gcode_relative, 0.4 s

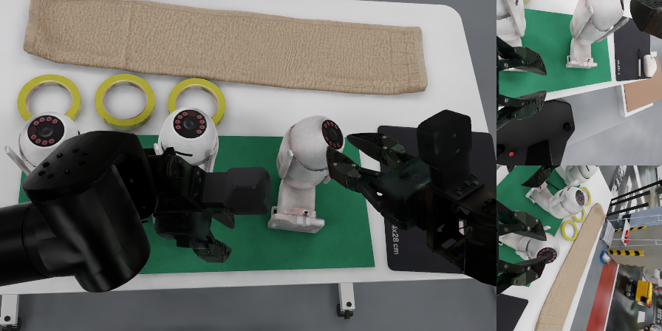R 418 -243 218, 69 36 -63, 47 -88 1, 33. L 313 -84 113, -9 -47 -88, -99 14 2, 33. Camera 152 -3 851, 35 -15 -93, -5 -99 14

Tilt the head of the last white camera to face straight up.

T1 G91 G1 X1.0 Y-6.7 Z-6.6 A-0.3 B0.1 C-0.7 S32.9
T2 G91 G1 X23.1 Y-31.6 Z-8.6 A0.0 B0.0 C0.0 S33.7
